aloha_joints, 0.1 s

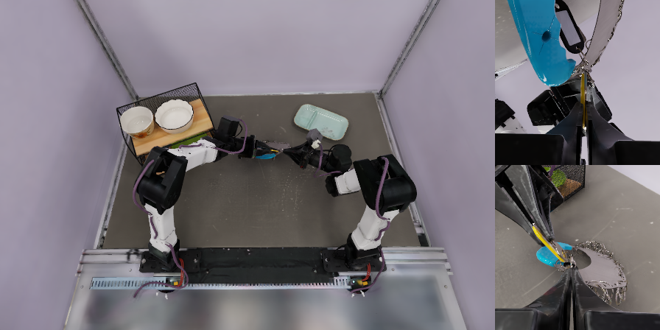R joints 11 103 29 76 -48 0, 360 -101 125, 50 86 1, 86 -50 0, 2. L joints -29 111 69 -1 40 -113, 360 -41 130, 18 -83 -52, 86 -13 49, 4. Camera -165 16 960, 49 3 -87, 0 -100 -3
[-0.499, 1.937, 1.212, -0.024, 0.702, -1.968, 0.04, 0.198, 1.798, 0.504, 1.324, -0.841, 0.006, 0.02]

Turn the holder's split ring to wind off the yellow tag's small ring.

[-0.508, 1.914, 1.238, -0.083, 0.676, -1.964, 0.00, 0.195, 1.799, 0.507, 1.295, -0.843, 0.007, 0.00]
